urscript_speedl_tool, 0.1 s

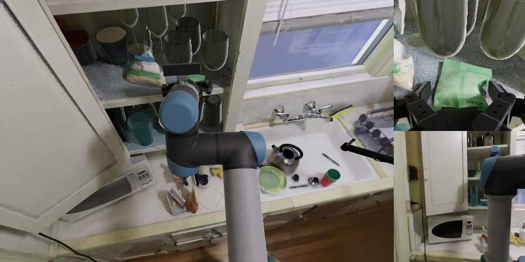R -28 470 507, 3 52 85, 100 -7 0, 85. Camera 1152, 0 82 57, 100 0 0

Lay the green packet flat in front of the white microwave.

speedl(in_tool([0.020, 0.002, -0.012, 0.00, 0.00, 0.00]), a=5)
rq_move(1)
